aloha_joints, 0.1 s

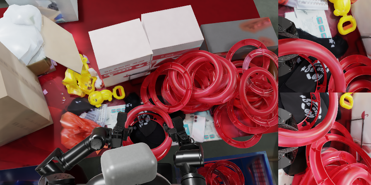R joints 21 -12 2 -141 10 68 26, 380 -209 102, 64 22 -73, 35 -94 3, 40. L joints -17 32 -47 -122 93 45 78, 357 48 94, 49 -11 -86, -20 -98 1, 39. Camera 79 -40 1384, 35 0 -94, 0 -100 0
[-0.295, 0.565, -0.816, -2.125, 1.621, 0.781, 1.368, 0.43, 0.369, -0.203, 0.035, -2.457, 0.181, 1.183, 0.459, 0.43]

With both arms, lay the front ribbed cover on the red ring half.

[-0.269, 0.576, -0.826, -2.146, 1.599, 0.769, 1.370, 0.00, 0.393, -0.223, 0.031, -2.452, 0.125, 1.177, 0.430, 0.00]
